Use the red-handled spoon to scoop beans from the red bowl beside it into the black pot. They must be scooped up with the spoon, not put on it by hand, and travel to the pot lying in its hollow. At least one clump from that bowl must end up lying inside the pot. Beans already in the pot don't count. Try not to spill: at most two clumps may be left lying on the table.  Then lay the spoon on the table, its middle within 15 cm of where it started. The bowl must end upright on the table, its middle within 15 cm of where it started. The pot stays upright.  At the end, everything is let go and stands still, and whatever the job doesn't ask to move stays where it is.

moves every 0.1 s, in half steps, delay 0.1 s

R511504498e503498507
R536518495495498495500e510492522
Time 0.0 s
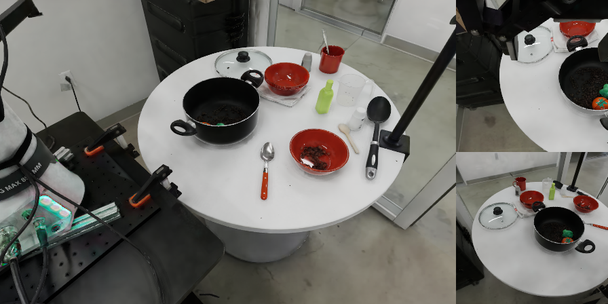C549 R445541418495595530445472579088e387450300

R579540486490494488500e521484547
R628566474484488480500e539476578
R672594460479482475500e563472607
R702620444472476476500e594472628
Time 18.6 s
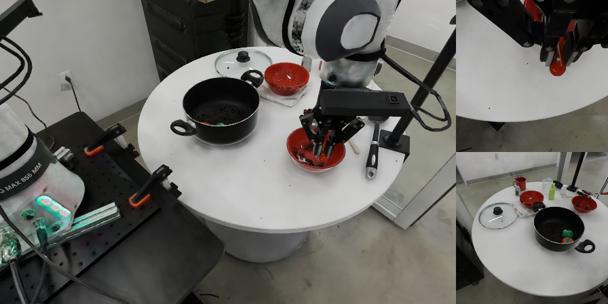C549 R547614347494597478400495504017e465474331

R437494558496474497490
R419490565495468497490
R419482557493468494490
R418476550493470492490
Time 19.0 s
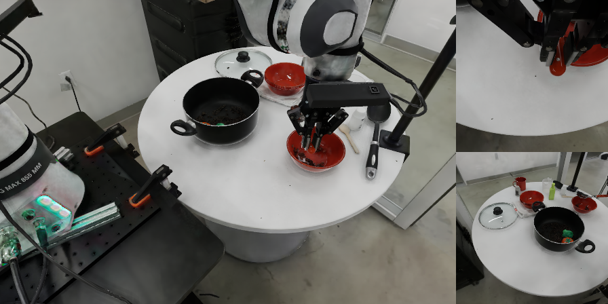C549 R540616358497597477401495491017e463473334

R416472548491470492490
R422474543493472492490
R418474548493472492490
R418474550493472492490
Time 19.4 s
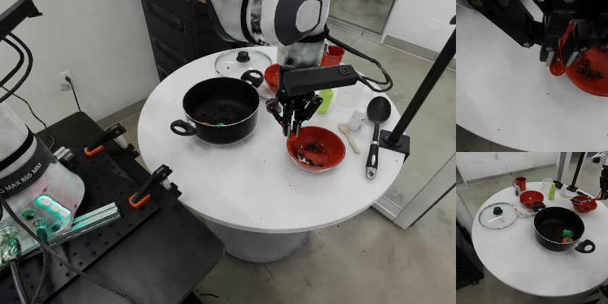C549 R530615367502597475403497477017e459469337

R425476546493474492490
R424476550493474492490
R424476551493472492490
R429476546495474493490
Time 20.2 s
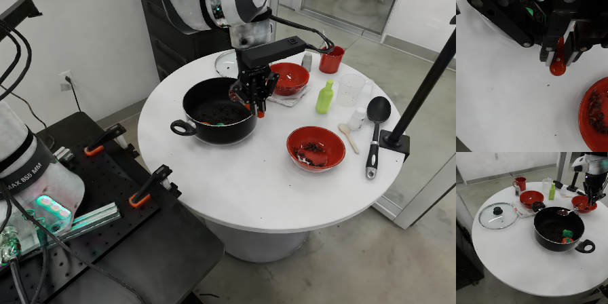C549 R510614386516593467411499454017e451467348

R490510529451496471490
R504510529449498469490
R506504532449500469490
R503494535447500469490
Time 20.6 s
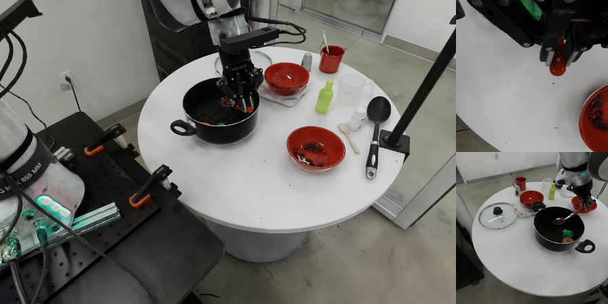C549 R507615391526580447412498453017e448472360

R500484541448498467490
R499478545448498467490
R496472550450498465490
R495470552450498465490
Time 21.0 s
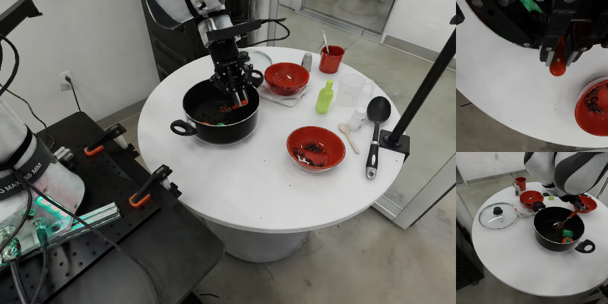C549 R503613396534564431412497453017e446480371

R495466554450498465490
R492464556452498465490
R491466562452498465490
R488466565452498465490
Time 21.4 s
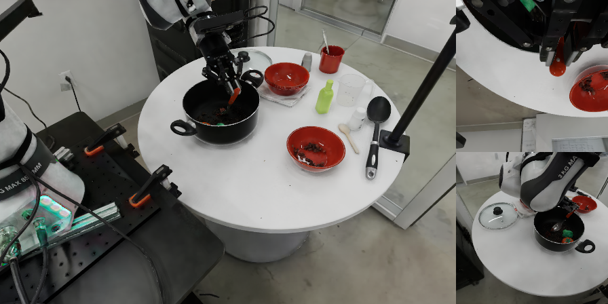C549 R499609405542539418412497453017e440495385

R490470567452498467490
R492476566455498470490
R496480560461498473490
R503486544471498482490
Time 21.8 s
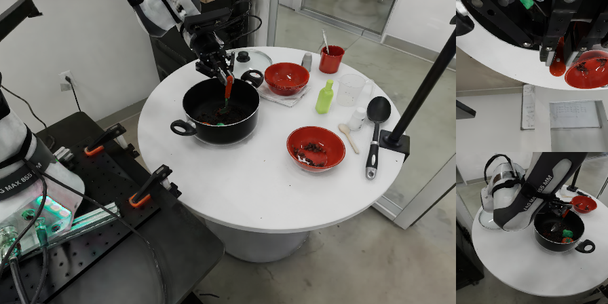C549 R495606412546519413412498453017e435508393

R503482535477500485490
R500478529481500486490
R499472526482500486490
R497472526482498488490
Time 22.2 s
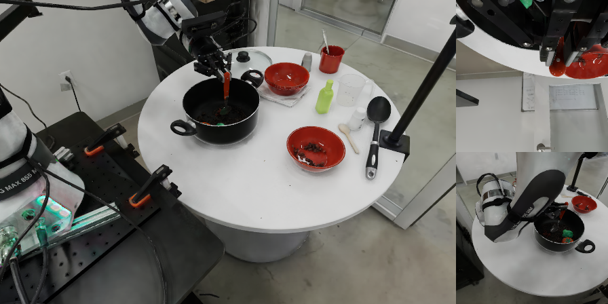C549 R493606416546509412411499453016e431520397

R495474523482498488490
R494474521482498488490
R494476521482498488490
R496476518484498488490
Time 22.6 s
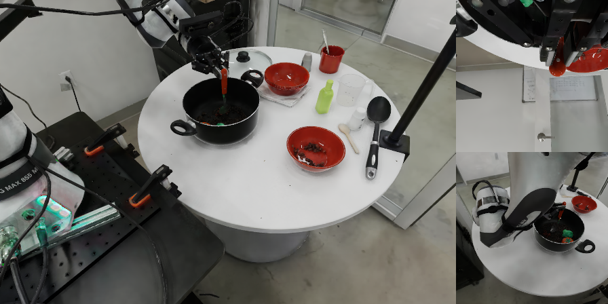C549 R491605418546503411411499454016e429525398

R501478515488498491490
R504480511491498492490
R506478509493498494490
R507476508493498494490
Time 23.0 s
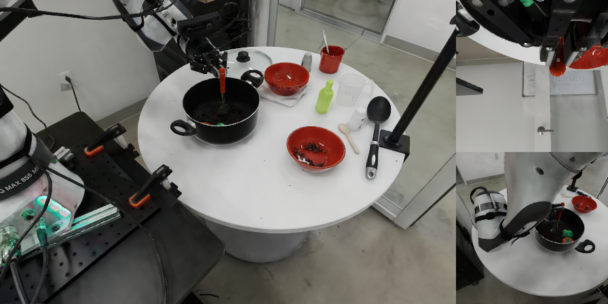C549 R491606419547501412412499453016e427528398

R507476506493498494490
R505482505495498495490
R502490502
R500496500
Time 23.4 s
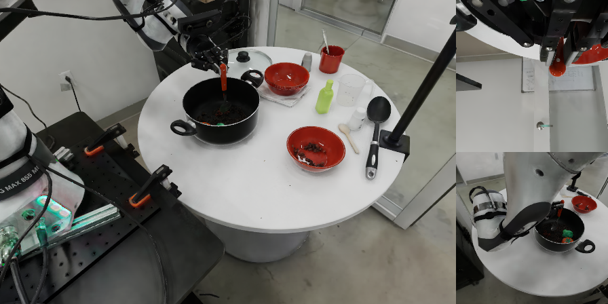C549 R492603420547498412412500453016e427529398

hold
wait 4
R499480475514504503490
R496462450525508505490
R498438430541512509490
